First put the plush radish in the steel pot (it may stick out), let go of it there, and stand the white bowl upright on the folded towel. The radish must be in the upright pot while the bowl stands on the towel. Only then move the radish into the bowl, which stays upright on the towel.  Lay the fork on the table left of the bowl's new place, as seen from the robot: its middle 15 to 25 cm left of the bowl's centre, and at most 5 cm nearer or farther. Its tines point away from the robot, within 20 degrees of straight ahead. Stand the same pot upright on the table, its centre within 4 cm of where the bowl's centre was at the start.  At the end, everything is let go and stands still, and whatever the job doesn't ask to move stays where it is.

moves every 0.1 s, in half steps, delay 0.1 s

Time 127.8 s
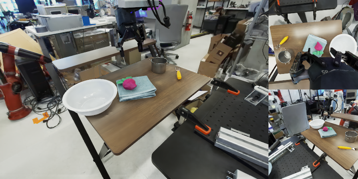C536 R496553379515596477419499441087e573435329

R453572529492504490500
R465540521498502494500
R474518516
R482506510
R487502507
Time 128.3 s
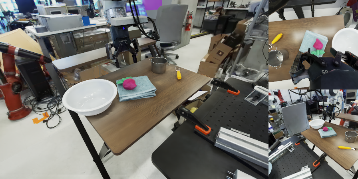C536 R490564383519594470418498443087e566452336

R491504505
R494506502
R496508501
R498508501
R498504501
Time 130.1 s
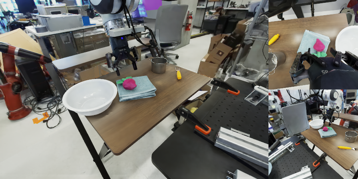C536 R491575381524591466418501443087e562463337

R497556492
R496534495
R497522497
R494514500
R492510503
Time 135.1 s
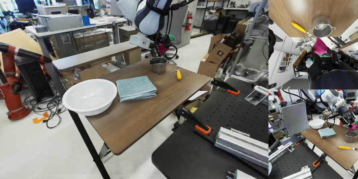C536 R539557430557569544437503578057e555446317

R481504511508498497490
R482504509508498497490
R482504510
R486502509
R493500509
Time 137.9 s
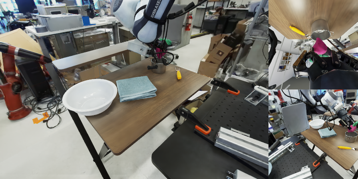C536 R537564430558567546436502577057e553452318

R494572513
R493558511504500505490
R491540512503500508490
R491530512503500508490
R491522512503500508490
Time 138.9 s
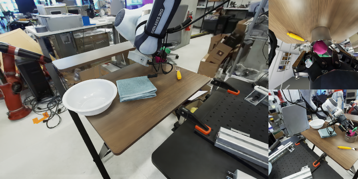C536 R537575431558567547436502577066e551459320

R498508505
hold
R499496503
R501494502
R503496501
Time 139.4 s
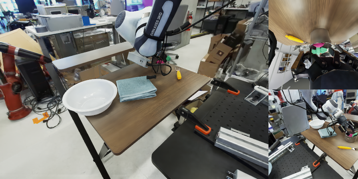C536 R536576432557567547436500577075e551461321

R504496499
R501498497
R501498496
R501498496
R501498496
R501498496
R501498497
R503498497
R503498497
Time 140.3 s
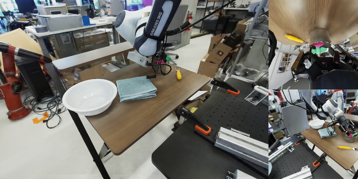C536 R536576432557567547436500577075e551461321

R503500497
R505500496
R505500496
R505500496
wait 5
R491484493
R481470483
R455448463494496502500
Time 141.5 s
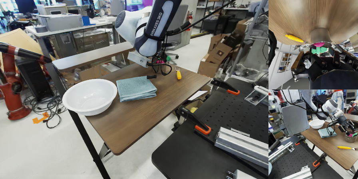C536 R536576431557567547436500577075e551460320

R434426441488492502500
R425434425466478506495
R426450416444466509495
R431470414431454514493
R438480420425448516500
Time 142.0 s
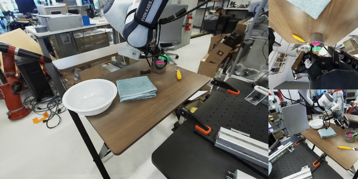C536 R523568422551574544427509568069e552452317

R437484425427442522495
R432486429431438527500
R428488428437432531494
R425488427440430534500
R425488427446428538493
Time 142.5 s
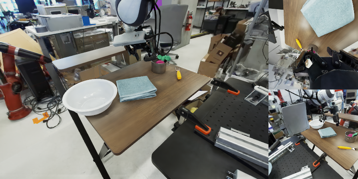C536 R510567407529594520407522531062e562441323

R423488427449428541500
R424486429455428546494
R425484431460428548500
R426484435466430553494
R428482434469430556500
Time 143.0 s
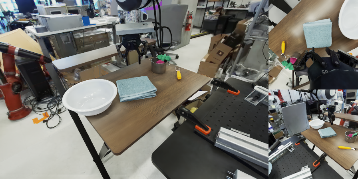C536 R495567393501600494401500483053e572438331

R427482437475432560494
R425484439477434561500
R431490450483442559495
R437494459488450555500
R451498475493464545500
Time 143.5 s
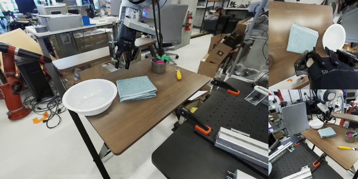C536 R483564378475592471423463448046e580439339

R461496486496474536500
R472496499500486523500
R480492509501494515500
R486490514501498510500
R486490515503500508500
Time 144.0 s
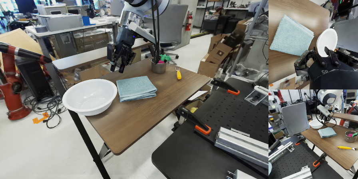C536 R479565374467587463437450440045e583443344

R487490517503502508500
R490490519503502508500
R491492516502502506500
R496496512
R496500506
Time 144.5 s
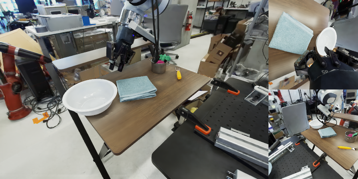C536 R477564375464586464439449440045e584443344

R494502502
R496502499
hold
hold
hold
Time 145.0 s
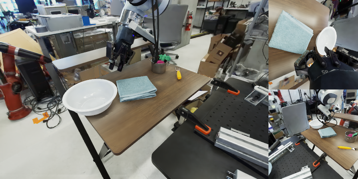C536 R477564376463586464439448440045e584444345

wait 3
R495514498497500503500
R489526493492500507500
R476554485484500516500
R464576481476500523500
R458584479478500523500
R457582481483502519500
R462564482489502512500
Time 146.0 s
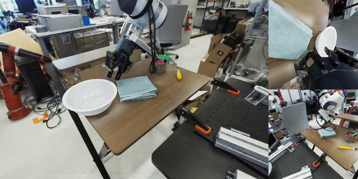C536 R473574372457579456444439444045e584453350

R465546480494502508500
R474526482498502505500
R484516484
R490506489
R494502494
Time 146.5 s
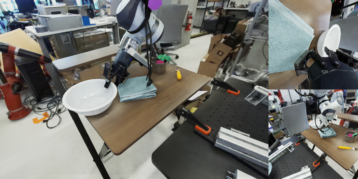C536 R470583368454576454446435447045e582462353

R497498497
hold
R497498499500500500460
R497498499500500500460
R497498499500500500460
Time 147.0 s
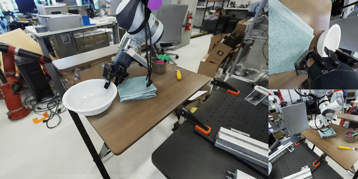C536 R469583368454576454446435447038e582462353

R497498499500500500467
R499500498500500500476
R500500500500500500485
R502500499500500500489
R503500501500500500489
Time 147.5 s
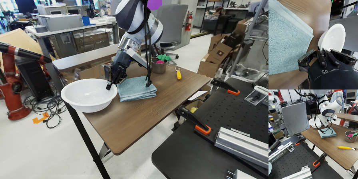C536 R469583368453575454446434447011e582462352

R503500501500500500489
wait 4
R508484497
R513466493
R516428498
R520394502
R525392504
R532406501
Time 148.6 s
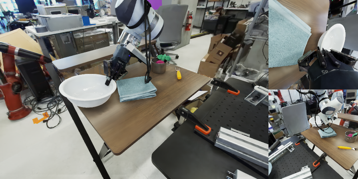C536 R468576370452575455447434447011e583459352

R535438492496498495490
R533466484494498494490
R526484478494498494490
R521488476494498494490
R518488479494500494490
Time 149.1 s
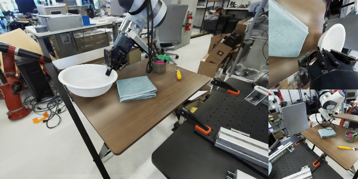C536 R470568372452576456448435445011e585452350

R517486481494500496490
R516486486494500496490
R512488492
R509492497
R504496499
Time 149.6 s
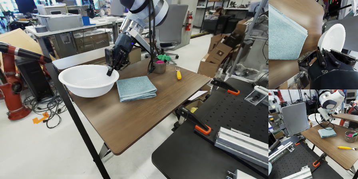C536 R472567370453575454447434447011e586451350

hold
R497504499
R498504501
R497504503
R497504503
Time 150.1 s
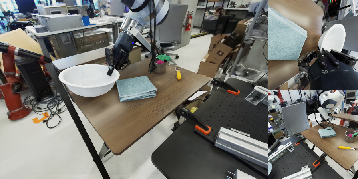C536 R472566369454575453446434447011e587450350

R497504503
R497504503
R497504503
R497504503
R497504503
R497504503
R497504503
R497502503
R497502503
R497502503
R513502512502504499490
R529502522501506497490
R571502545505512496490
R609502563506518494490
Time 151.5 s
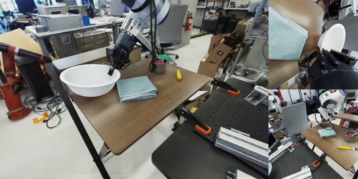C536 R474566371454576454445435448011e588449350

R642500573507520491490
R661494572509522488490
R666488568509522490490
R665486564512522492490
R656486557510520492490
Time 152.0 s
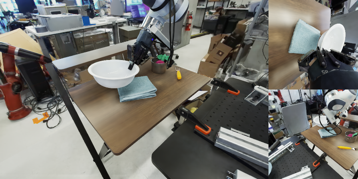C536 R496568387452579462435439454011e599444352

R648486552511520494490
R614508534509514495490
R583528517508510497490
R547542500506504500490
R525546491
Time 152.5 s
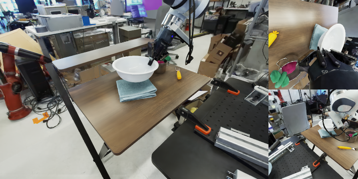C536 R518570397452583470428444460011e607439350

R511540488
R507534491
R506522494
R505512496
R506506498
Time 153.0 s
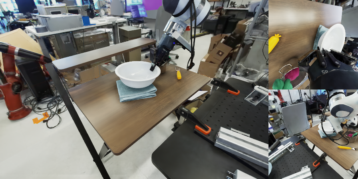C536 R520577396453583471427444460011e608442352

R504502499
R504502499505500502531
R506502498503500501531
R507500495502500499531
R507500495502500499522
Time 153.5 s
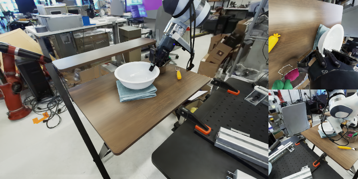C536 R519577396451583472428443460024e607442352

R508498497502500499513
R506496498502500499505
R504494499
R502496499
hold
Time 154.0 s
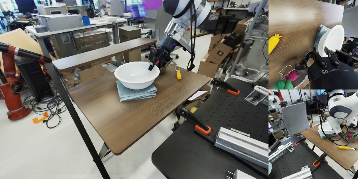C536 R520577396451583473428444459042e607441352

hold
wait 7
R506484506
R516468509
R536428536501496497500
R557394558502494493500
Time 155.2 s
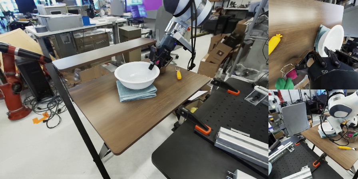C536 R521576397451583474428445459042e608439351

R571386594506488487500
R580394624510482480500
R584428646510480475505
R582462658510480473505
R571490651508482474506
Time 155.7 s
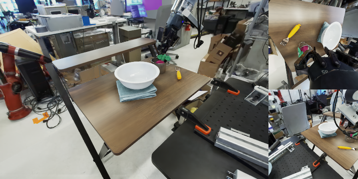C536 R534558417459588477428454449045e609433346

R558508641505484477500
R539520609502488480500
R528524584498490484500
R515524554498494488500
R509520533497496491500
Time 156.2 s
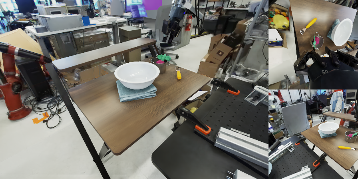C536 R543555437470593480429464440049e607441351

R507516519497498491500
R508512512495498491500
R512510509495500491500
R512510509495500493500
R510510511498502494500
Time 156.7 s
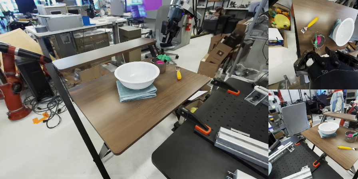C536 R543556439472594479429465439049e606444353

R505506509
R502502506
hold
hold
hold
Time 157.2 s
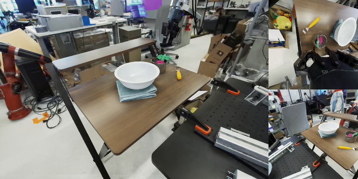C536 R544558440474594478428466440049e606446354

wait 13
R499516492499496503500
R500534487495494504500
R495562480494492506500
R490586478493490511500
R486590479495490510500
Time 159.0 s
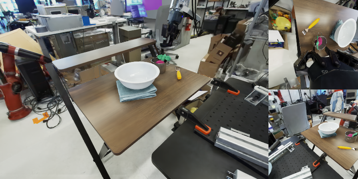C536 R544561438474593476428464440049e606447355

R482584485498494511500
R480562492501496510500
R483542493503498509500
R485524499503498509500
R486514503503498508500
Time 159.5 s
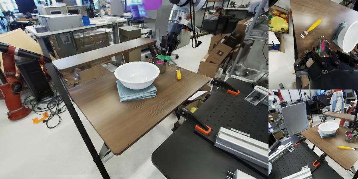C536 R544573433474592472430462439049e606452357

R487508507503498508500
R488508508503498508500
R488508508503498508460
R488508508503498508460
R488508508503500508460
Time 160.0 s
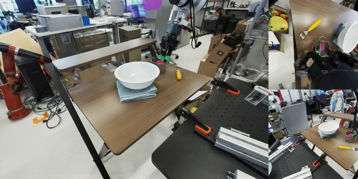C536 R543573433473592472431462439042e606452357

R491508505502500506463
R495506504501500504471
R497502503501500502481
R499498503501500502489
R499498503501500502495
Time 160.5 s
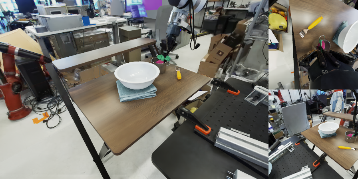C536 R542574433471592473432461438005e606453358

R499498503500500500495
R500500500500500500495
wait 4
R499484492
R500468483
R498418482
R502372480
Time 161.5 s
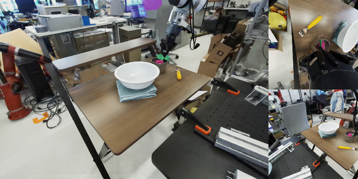C536 R541573434470592473433460438005e606452357

R490346465
R483340447496500495495
R483374440495502493495
R487412439493504492495
R501454449493504492495
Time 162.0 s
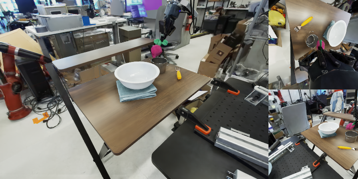C536 R535550432468591475435460436005e606441351

R511482460493504492495
R515494469493504492495
R515496476494504494495
R514492480495504493496
R515490482495504493496
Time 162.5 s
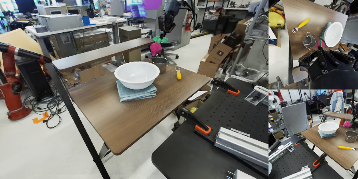C536 R534547429469591474434460436004e606437349

R515490482495504493496
R512490487498502494496
R508494493
R503498497
hold
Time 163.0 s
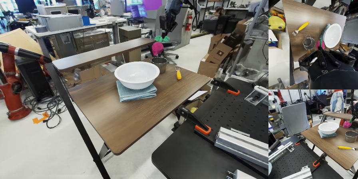C536 R536546427470592473432460438004e606435347

R498504501
R496504501
R497502503
R497502503
R499502504
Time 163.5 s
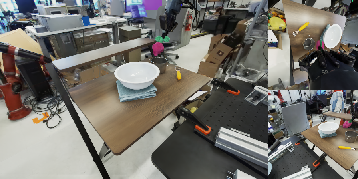C536 R536546426471592473432461438004e606435347

R499502504
R499502504
R497500503
R497500503
R497500503
R497500503
R497500503
R497500503
R497500503
R483498489499500503496
R471494472
R437490431494500506496
R409486394493502509496
R392488364491502510496
R389490348493502509496
R394500345493502509496
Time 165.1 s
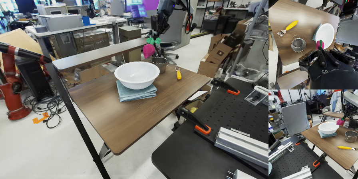C536 R521545413466588468435453440004e603433345

R401508346492504507496
R429542377496504506496
R453570409497504503496
R483598447
R500616475
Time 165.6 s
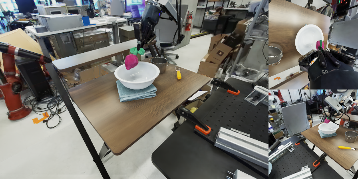C536 R502550389462585464438447442004e597430341

R504606492
R504590501
R503568503
R500550506
R496530508505496502496
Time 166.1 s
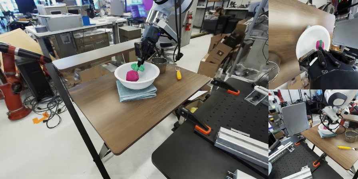C536 R503566386461584463436446445004e596437346

R494516508505496502496
R494510508505496502496
R494506508505496502496
R496508508504496501536
R496508508504496501536
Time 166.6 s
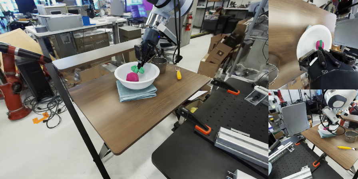C536 R503568387461584463436446445005e595439347

R498508507503496501535
R499506504503498501526
R501504502503498501517
R503502501500500500509
hold
